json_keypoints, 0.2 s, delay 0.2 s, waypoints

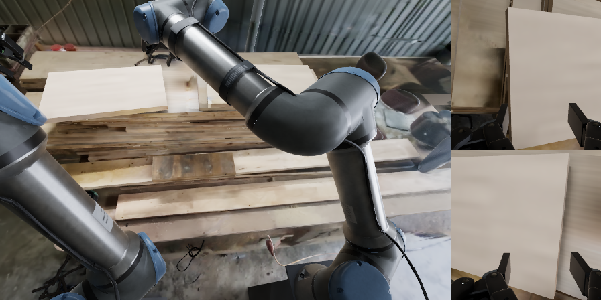R 718 163 388, 8 37 -93, 24 -91 -34, 61. L 663 576 386, 20 -31 -93, 13 -93 34, 62. Camera 25 43 849, 55 -13 -82, -10 -99 9
{"right": {"points": [708.7, 119.3, 499.0, 708.1, 200.3, 401.6, 727.4, 126.2, 373.9]}, "left": {"points": [638.9, 613.2, 497.3, 668.2, 537.9, 399.6, 657.4, 614.1, 371.9]}}

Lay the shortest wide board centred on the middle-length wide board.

{"right": {"points": [714.4, 124.4, 474.2, 713.4, 205.4, 376.7, 732.7, 131.1, 348.9]}, "left": {"points": [646.3, 610.4, 471.5, 675.3, 535.0, 373.8, 664.6, 611.0, 346.1]}}
